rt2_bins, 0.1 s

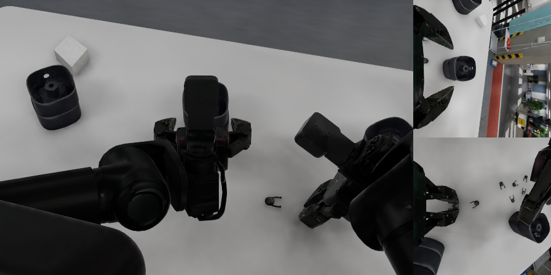R 503 -198 14, 13 39 -91, 95 -32 0, 15. L 603 7 82, 81 18 -56, 22 -98 1, 95. Camera -13 -144 951, 55 13 -83, 23 -97 0

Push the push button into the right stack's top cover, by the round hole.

0 125 128 133 129 128 127 255 115 127 129 135 126 112 23
